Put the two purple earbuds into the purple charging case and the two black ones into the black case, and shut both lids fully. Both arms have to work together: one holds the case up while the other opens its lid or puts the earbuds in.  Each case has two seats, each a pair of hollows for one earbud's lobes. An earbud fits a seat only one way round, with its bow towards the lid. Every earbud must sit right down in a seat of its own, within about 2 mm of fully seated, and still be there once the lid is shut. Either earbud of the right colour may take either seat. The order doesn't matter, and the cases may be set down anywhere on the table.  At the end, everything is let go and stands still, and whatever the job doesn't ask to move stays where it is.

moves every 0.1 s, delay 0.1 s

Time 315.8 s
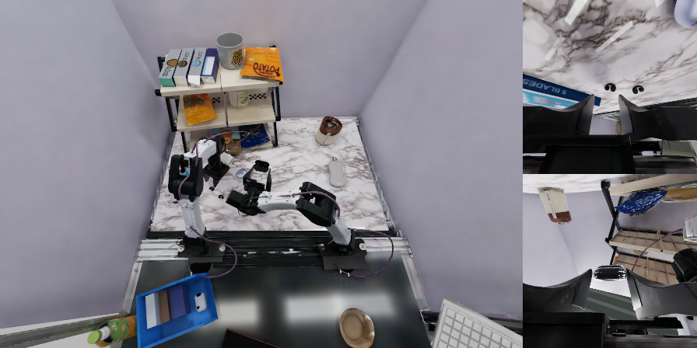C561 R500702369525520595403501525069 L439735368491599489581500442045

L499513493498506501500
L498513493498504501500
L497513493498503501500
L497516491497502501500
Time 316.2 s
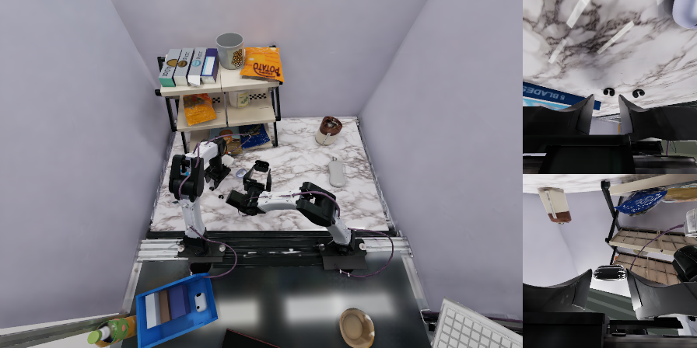C561 R500702369525520595403501525069 L440737369491599490579501439045

L497517490496502501500
L496516491496502501500
L496514491496502502500
L496511490496502502500
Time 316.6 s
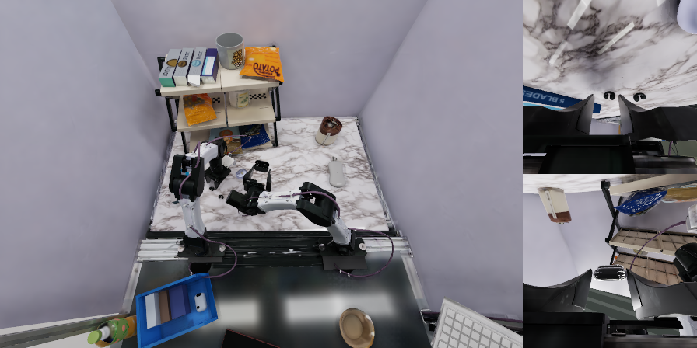C561 R500702369525520595403501525069 L440739369492599491579501439045

L496509489496502502500
L496509489496502501500
L497508489496502501500
L497507490496501501500
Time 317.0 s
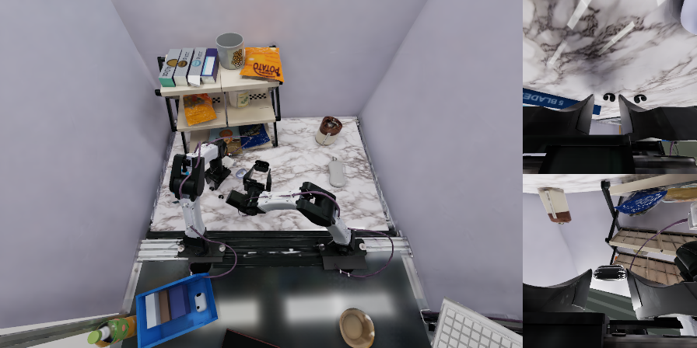C561 R500702369525520595403501525069 L439741368491599489579500438045

L498504495
L499502498
hold
hold
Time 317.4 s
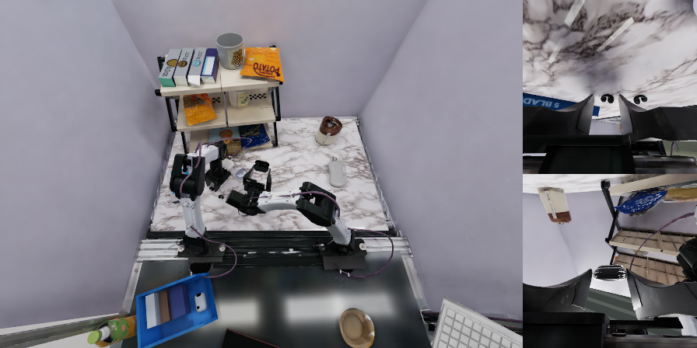C561 R500702369525520595403501525069 L439742366491599488578499438045

hold
L499499499500500500495
L500499499500500500495
L500499499500500500495
L500499500500500500492
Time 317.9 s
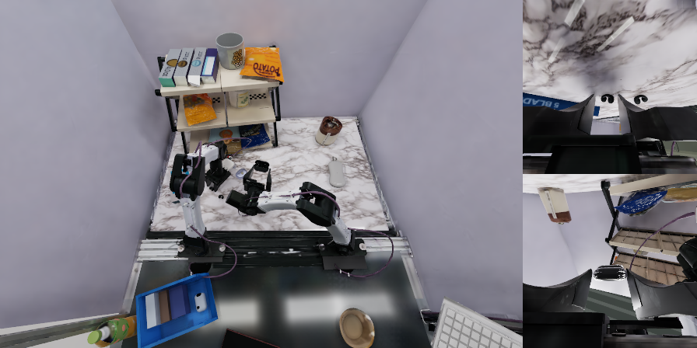C561 R500702369525520595403501525069 L439742366491599487578499438041

L500499500500500500495
L500499500500500500492
L500499500500500500492
L500499500500500500495
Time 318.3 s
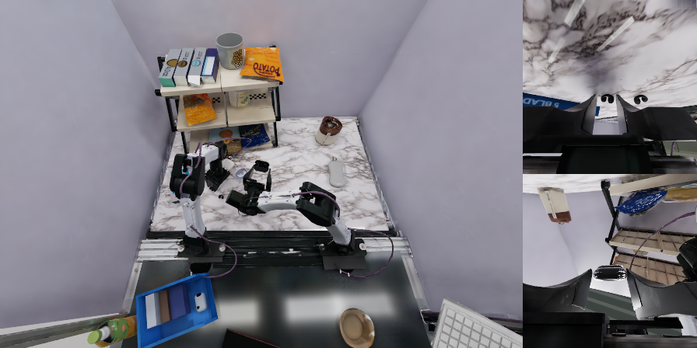C561 R500702369525520595403501525069 L439742366491599487578499438031

L500499500500500500492
L500499500500500500492
L500499500500500500495
L500499500500500500492
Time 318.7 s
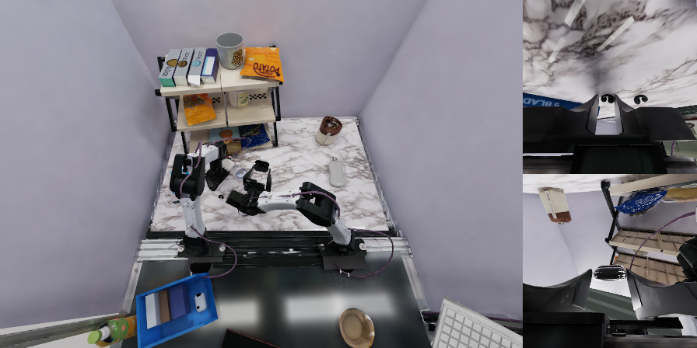C561 R500702369525520595403501525069 L439742366491599487578500438026

L500499500500500500495
L500499500500500500495
L500499500500500500495
L500500500500500500506
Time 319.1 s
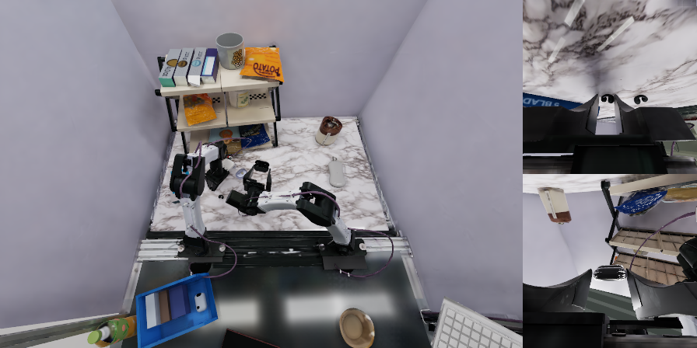C561 R500702369525520595403501525069 L439742366491599487578499438026

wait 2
L500492500
L500484500
L507472501504499499500
L514461505509497497500
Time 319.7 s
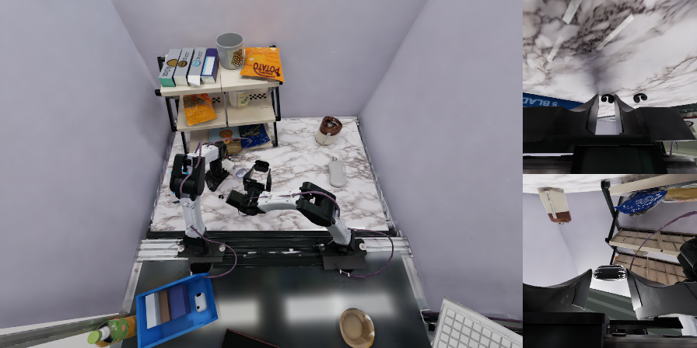C561 R500702369525520595403501525069 L439741364490598484578498438026

L524449510517495494500
L532442512522492492500
L537440511524490491500
L540442509524489489500
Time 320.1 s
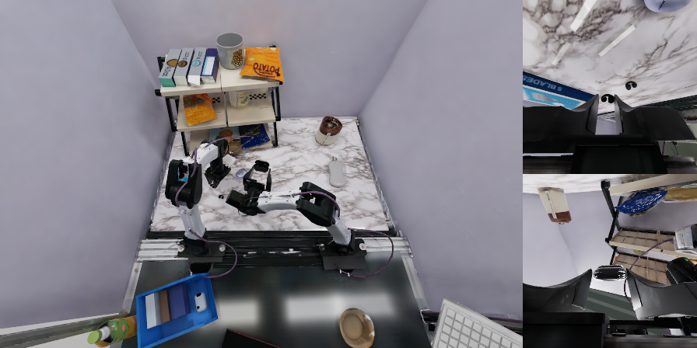C561 R500702369525520595403501525069 L444729366492600498579505439026

L542445507523488488500
L543445508524487487500
L544444509524487486500
L545441512526487486500
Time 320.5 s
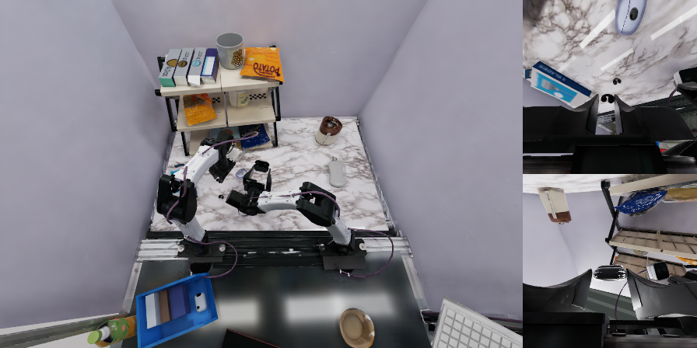C561 R500702369525520595403501525069 L456712365500598519584511447026

L545439514527486486500
L544439515528486486500
L543440517529485486500
L543440519530485485500
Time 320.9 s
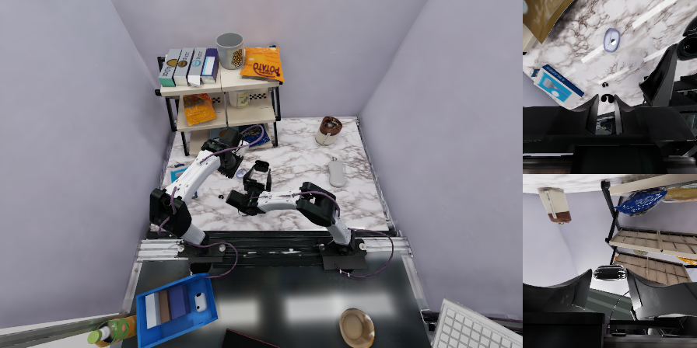C561 R500702369525520595403501525069 L468698364507592538589512456026

L545443521531485485500
L548445521532485484500
L550452522531485484500
L551456522531484483500
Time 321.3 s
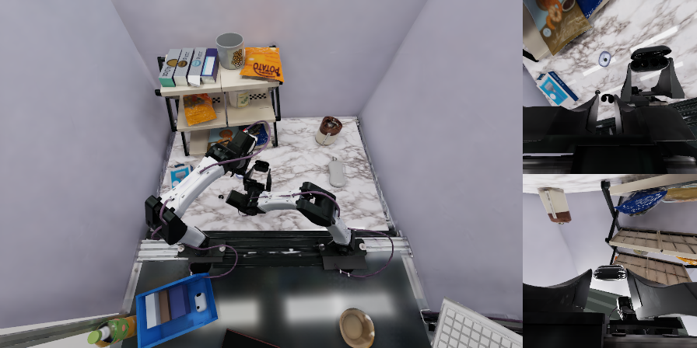C561 R500702369525520595403501525069 L481689364509581557592514464026

L537463523525486485500
L533470524523487485500
L531478525521488486500
L527482523518490488500
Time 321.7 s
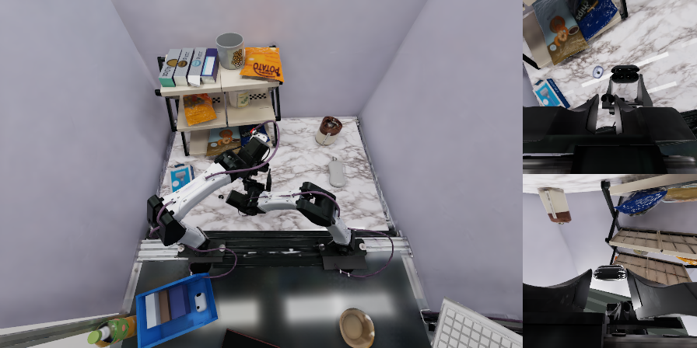C561 R500702369525520595403501525069 L490683366510570571596513474026

L523495522514492490500
L515505521509494492500
L509509522507494493500
L509504519507495493500
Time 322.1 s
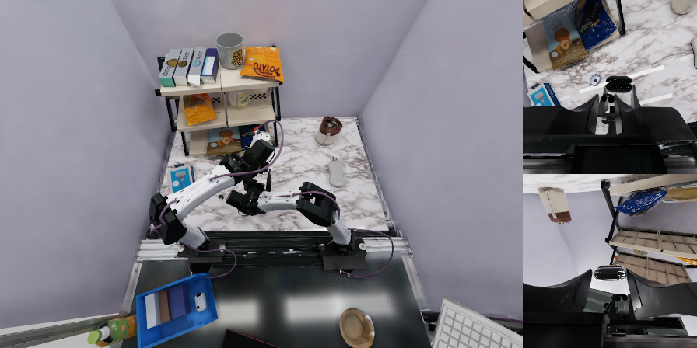C561 R500702369525520595403501525069 L494685368510565575597512477026

L510501518507496493500
L508500518507496493500
L507501518506496494500
L506503517506496494500
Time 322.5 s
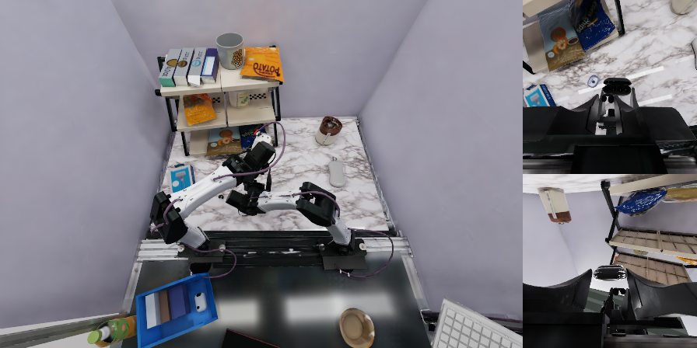C561 R500702369525520595403501525069 L495688369511564576597511477026

L506503517506496495500
L506504517506497495500
L506500516506497494500
L506497516506497495500
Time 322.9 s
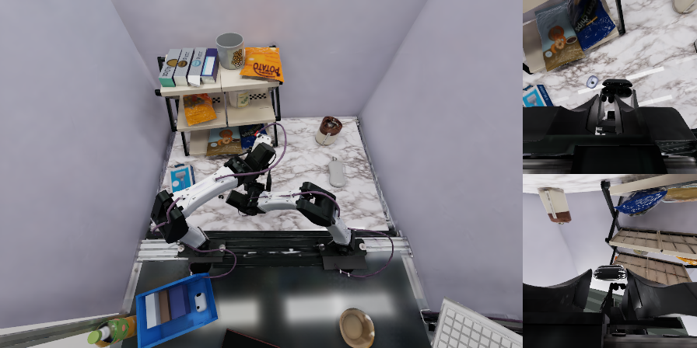C561 R500702369525520595403501525069 L496691370511564576597511478026

L506495514505497495500
L506494514505497495500
L506494514505497495500
L506494514505497495500
L506493513505497495500
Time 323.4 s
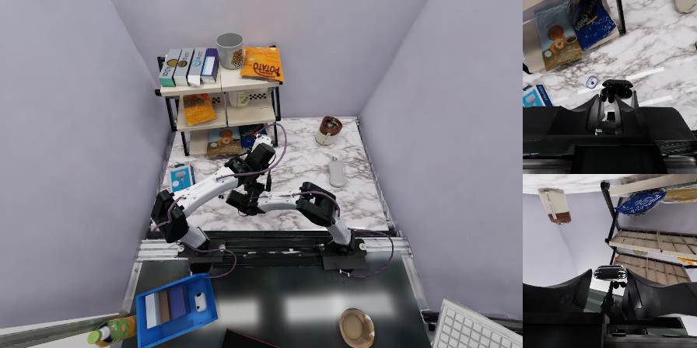C561 R500702370525520595403501525069 L496691371510564576597511478026

R501498499 L506492512505497495500
R500497498 L505492510505498495500
R500497498 L503493505503499496500
R500497498 L502494500502500498500
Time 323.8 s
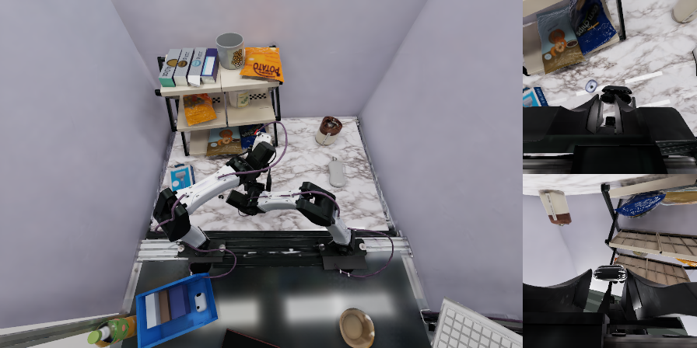C561 R500703370525521595403501525069 L497691374511560579598508481026

R501497499 L500496498
R501498500 L499498497
R501498500 L499498496
L499498496
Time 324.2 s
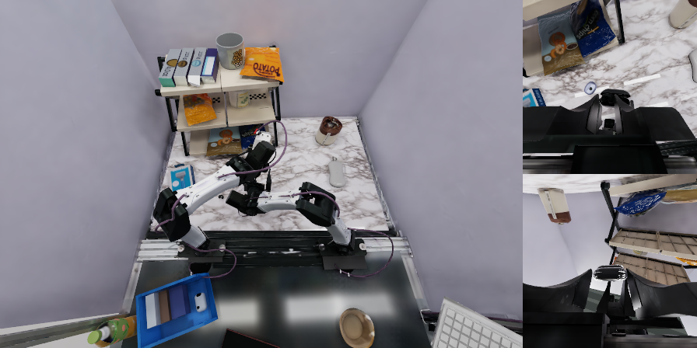C561 R500702369525520595403501525069 L497690375511559580598507481026

L499498497
L498498497
L498498498
L498498498
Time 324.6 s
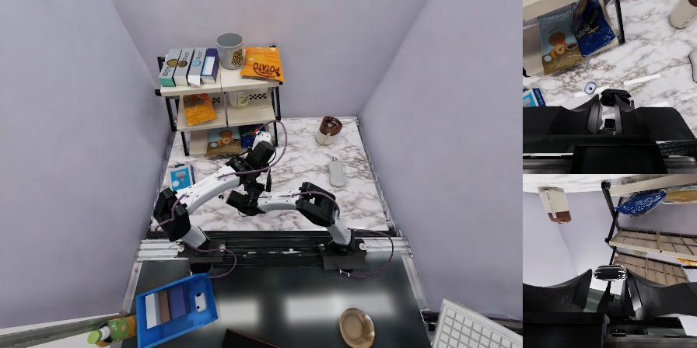C561 R500702369525520595403502525069 L497690374511559580598507481026

L498499499
hold
hold
hold
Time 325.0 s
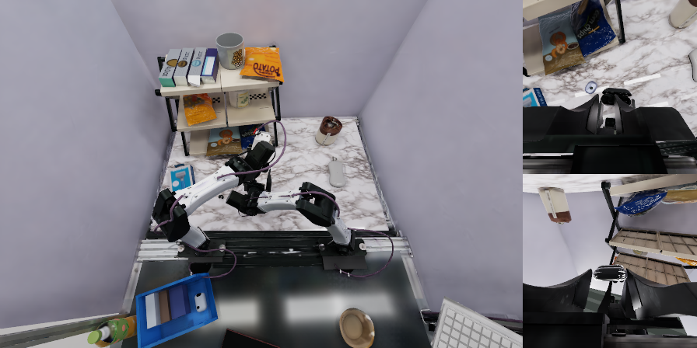C561 R500702369525520595403501525069 L497690374511559580598507481026

hold
L501503500
L501505501499500500500
L501507501
L501508501
L502510500
L501512499
L501514498
L501513498
L502510499
L502507500
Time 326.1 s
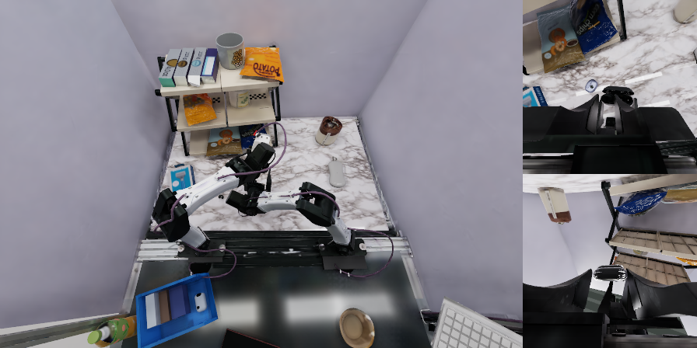C561 R500702369525520595403501525069 L496692374510561579598508481026

L501507500
L501506500
L501505499
L501505499
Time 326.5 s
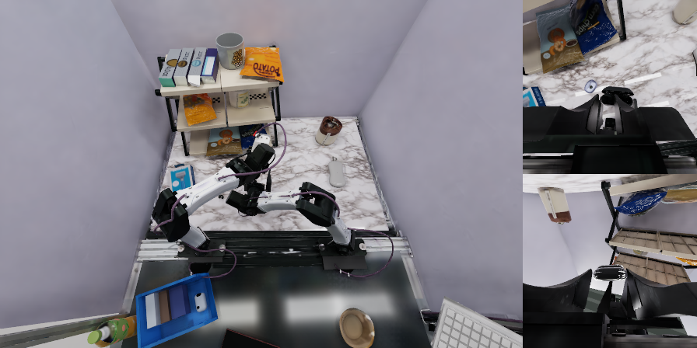C561 R500702369525520595403501525069 L496693374510560579598508481026

L501505499
L500505499
L500503499
L500502499
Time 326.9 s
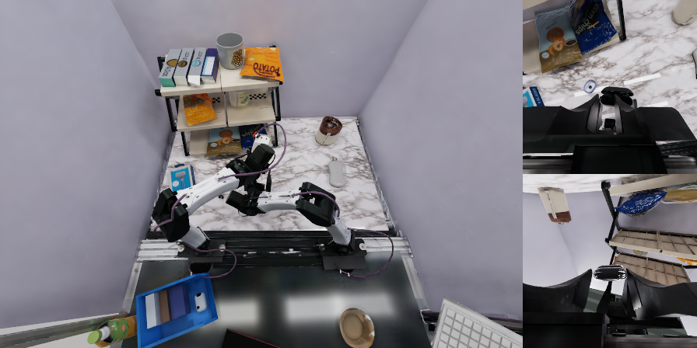C561 R500702369525520595403501525069 L496693374511560580598507482026

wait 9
L501501499
L502501499
L502501499
L501502500
L501502500
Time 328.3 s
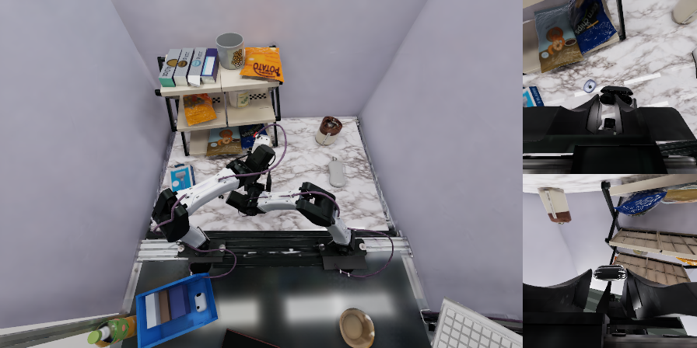C561 R500702369525520595403501525069 L497694373511560579598507481026

L501502500
L501502500
L501502500
L501502500
L501502500
L501502500
L501502500
L501502500
L501502500
L501502500
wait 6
L500501500499501500514
hold
